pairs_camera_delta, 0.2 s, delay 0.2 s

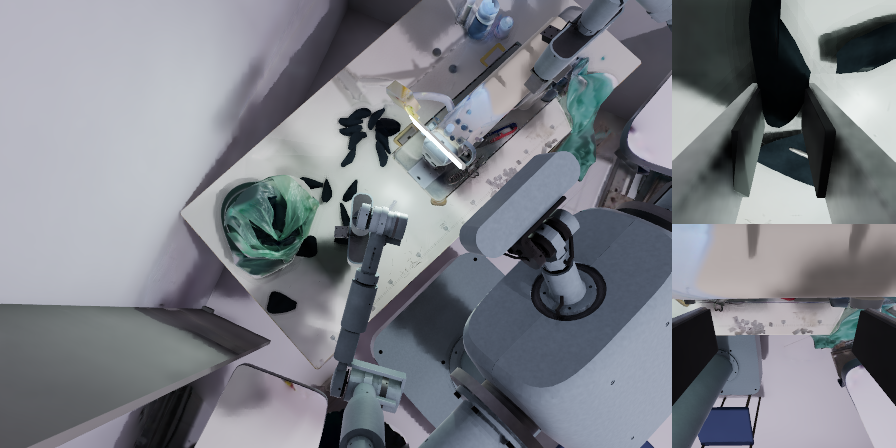R 438 -315 1068, 1 16 99, 74 -66 10, 88. L 54 39 1305, 0 17 98, 9 -98 17, 23. Camera 1312, 0 -17 -99

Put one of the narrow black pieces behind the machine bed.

R: rotation rx=+0.1 ry=+0.0 rz=+0.0 | L: position x=+3 y=-10 z=-40 rotation rx=+3.4 ry=+0.5 rz=+7.3 grip=-4
